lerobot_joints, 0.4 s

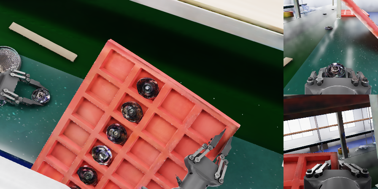R joints 72 -76 -155 120 17 20 23, 382 -284 194, 97 -22 -6, -22 -96 -19, 19. L joints 54 -38 3 -66 -28 -27 63, 364 232 9, 17 -89 -42, -98 -19 0, 49. Camera 38 -222 984, 41 17 -90, 39 -92 0
{"right_j1.pos": 71.9, "right_j2.pos": -76.4, "right_j3.pos": -155.2, "right_j4.pos": 119.8, "right_j5.pos": 16.8, "right_j6.pos": 20.3, "right_j7.pos": 22.7, "right_grip.pos": 21, "left_j1.pos": 54.0, "left_j2.pos": -38.2, "left_j3.pos": 2.8, "left_j4.pos": -66.0, "left_j5.pos": -27.9, "left_j6.pos": -27.2, "left_j7.pos": 63.5, "left_grip.pos": 55}

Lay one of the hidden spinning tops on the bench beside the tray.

{"right_j1.pos": 71.1, "right_j2.pos": -76.4, "right_j3.pos": -155.7, "right_j4.pos": 118.5, "right_j5.pos": 17.4, "right_j6.pos": 19.4, "right_j7.pos": 22.6, "right_grip.pos": 0, "left_j1.pos": 54.0, "left_j2.pos": -38.2, "left_j3.pos": 2.8, "left_j4.pos": -66.0, "left_j5.pos": -27.9, "left_j6.pos": -27.2, "left_j7.pos": 63.5, "left_grip.pos": 69}
